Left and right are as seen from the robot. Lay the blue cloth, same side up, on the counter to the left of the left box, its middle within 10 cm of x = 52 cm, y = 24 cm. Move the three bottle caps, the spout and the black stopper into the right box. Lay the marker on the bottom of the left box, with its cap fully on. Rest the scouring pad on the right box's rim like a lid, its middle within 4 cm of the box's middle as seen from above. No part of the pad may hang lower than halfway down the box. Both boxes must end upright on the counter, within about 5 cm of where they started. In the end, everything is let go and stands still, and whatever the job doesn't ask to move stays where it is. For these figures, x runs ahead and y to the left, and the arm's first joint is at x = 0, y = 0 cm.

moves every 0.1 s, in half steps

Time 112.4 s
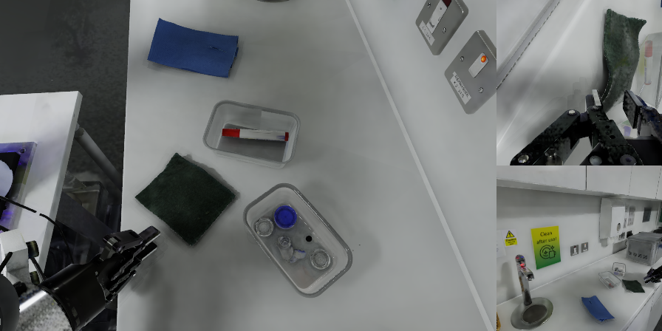C563 R461629282545558568531418549029e373510304

hold
hold
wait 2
R507508510500502500500
R512516522500504500500
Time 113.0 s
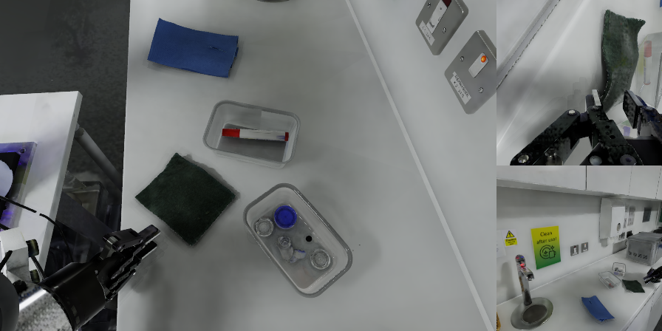C563 R461629283546557568532418548029e372510304

R517520531500506500500
R519520536
R521514535
R521508532
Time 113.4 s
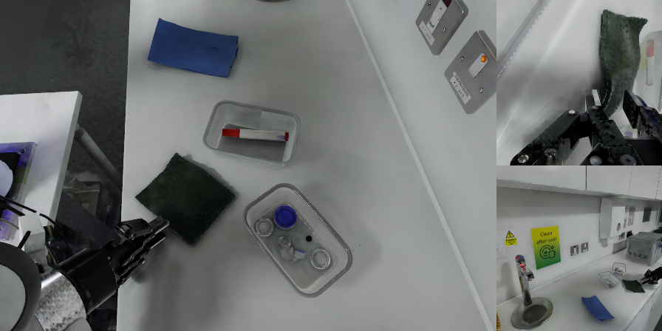C563 R463632288547557567533418547029e373510306

R521504529
R520502528
R515502519
R509500513
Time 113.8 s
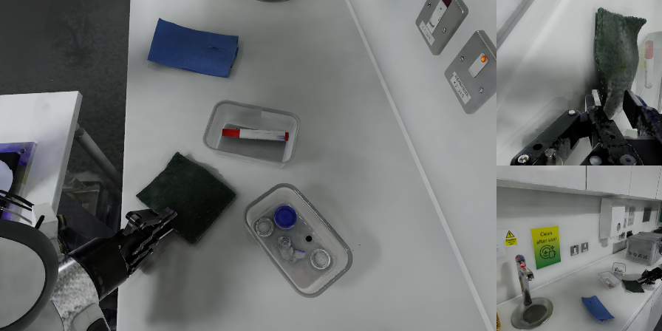C563 R466632292547557567533418547029e374510307

R507500507500500500470
R505500506500500500470
R507500507500500500473
R507500507500500500482
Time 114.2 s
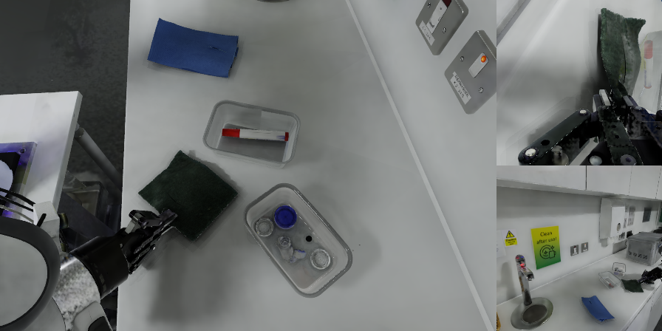C563 R466632292547557567533418547013e374510307

R507500507500500500486
R505500506500500500487
R504502504499500501487
R504502504
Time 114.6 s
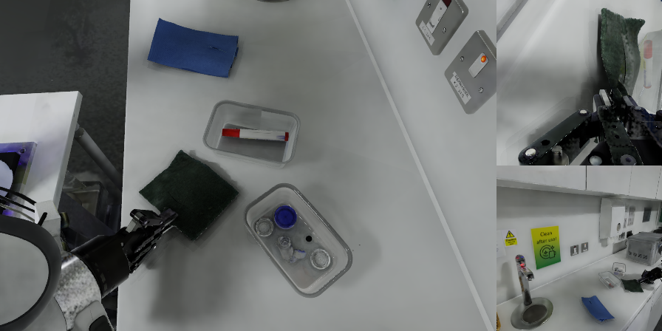C563 R467632292548557567533418547013e374510307

R504502504
R504500504
hold
hold
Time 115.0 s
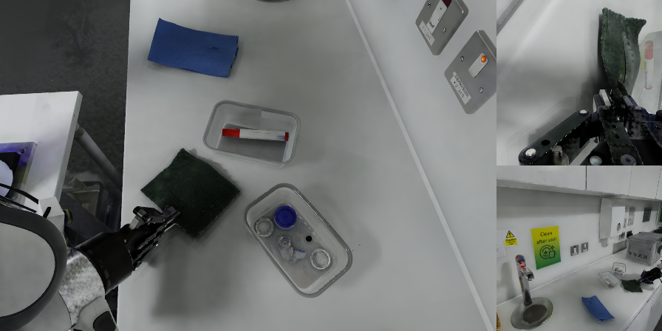C563 R467632293547558567533418547013e374510307

hold
R497500497
hold
hold
hold
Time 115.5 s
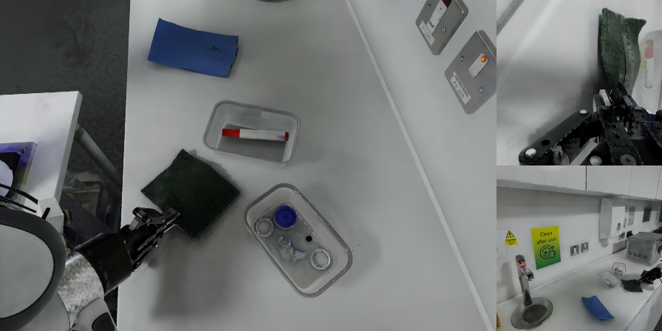C563 R467632293547558567533418547013e374510307

hold
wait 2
R499474499503498497490
R497448497506498495490
R496412496512498492490
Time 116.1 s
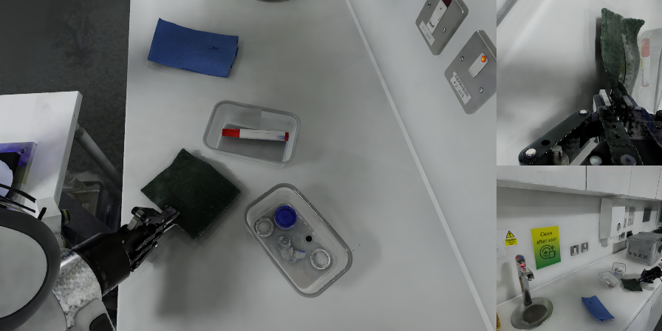C563 R467631292548557567533418547013e373510307

R492384497516498491490
R505376487516498491490
R521378478516498491490
R557414465513496494490
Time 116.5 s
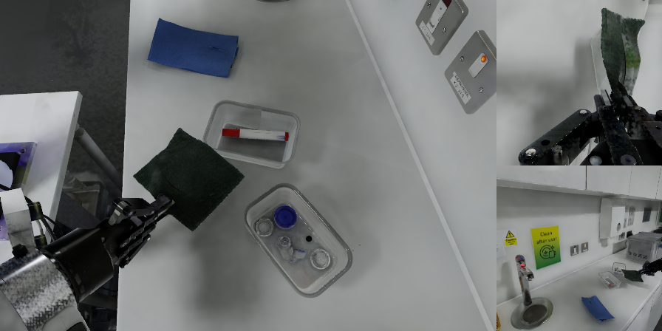C563 R470612291553548570527412539013e365507308

R589452455509496498490
R616486446506496500490
R635510440507496502490
R646524441507494502490
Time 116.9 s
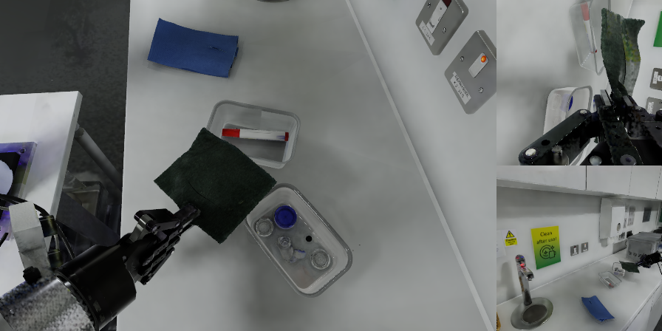C563 R481604285555545570526411538013e370509306

R652530441507494502490
R653530440507494502490
R653526440507494502490
R630542447506494500490
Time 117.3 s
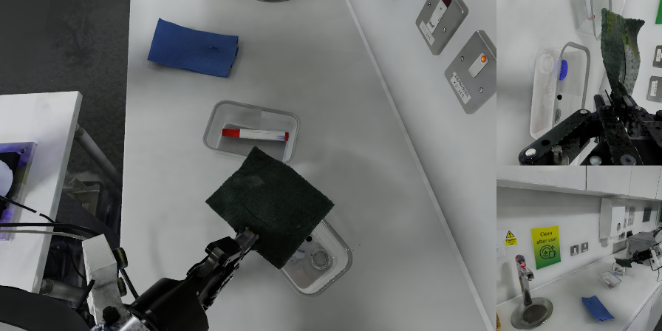C563 R501605277556544570526410536013e386518301

R608558456506492500490
R571574471506492500490
R545580484504492502490
R527572491504494502490
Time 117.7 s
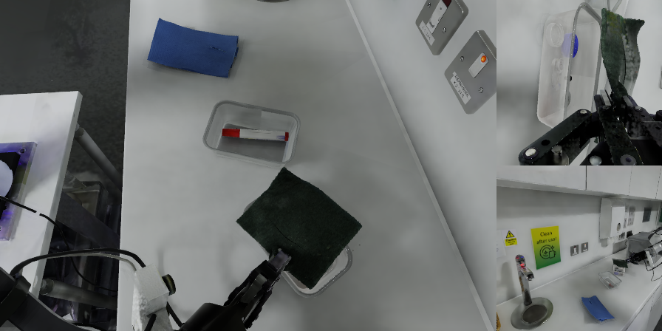C563 R512614272556543571527410534013e397528296

R519560497503492500490
R516540499503492497490
R513526499502492496490
R511516501502492496490
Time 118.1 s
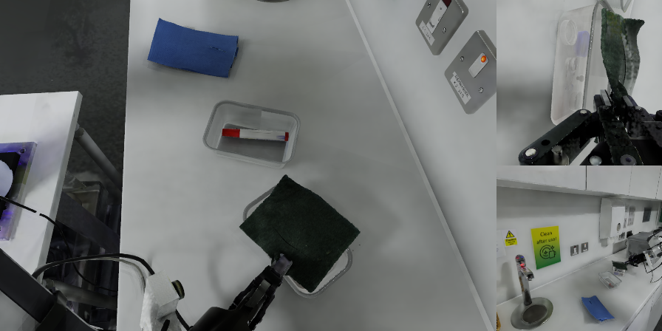C563 R513618271555544571527410534013e399531295

R510514502502494496490
R510514502502494496514
R508514503502494496513
R507514502500494497513
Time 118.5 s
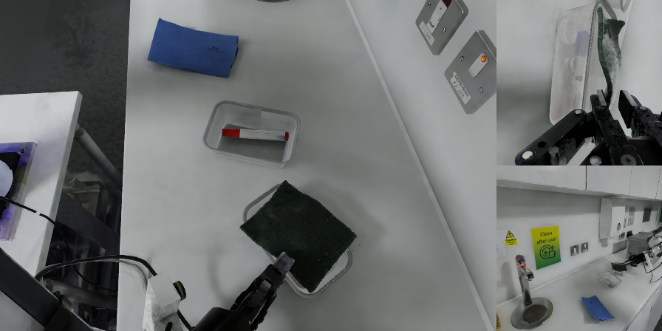C563 R513618271555542572526409534023e400532295

R506512500501496499505
R504508499
R501504499
R499504499
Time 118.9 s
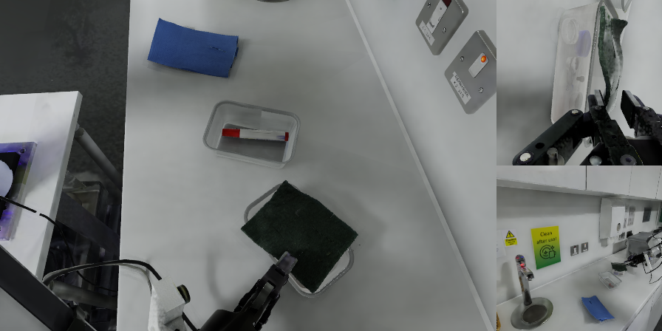C563 R514619271554541573524409533025e401534294

R499504499
R497504500
R497504500
R497504500
R497504500
R497504500
R497504500
R497504500
R497504500
R499504501
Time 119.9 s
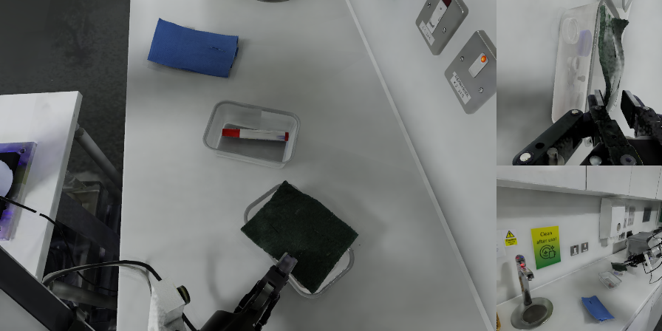C563 R514619271554541573524409533025e401534294

hold
hold
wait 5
R488502487
R477500472
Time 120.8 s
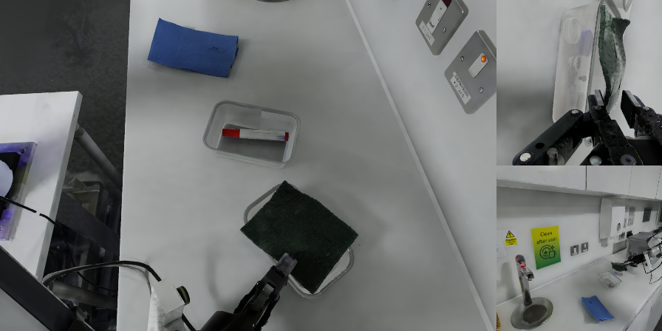C563 R514620270554542573525409534025e401534294

R465496459
R459492451
R454464450
R456438451500494497500
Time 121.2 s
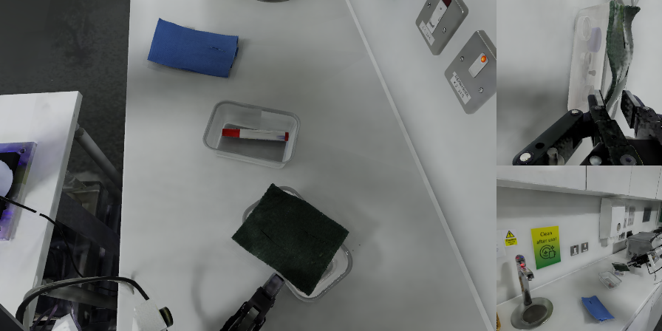C563 R509621263555543571527410534025e400534292

R454402450502494496500
R456370448502494496500
R461368457503494497500
R465380464
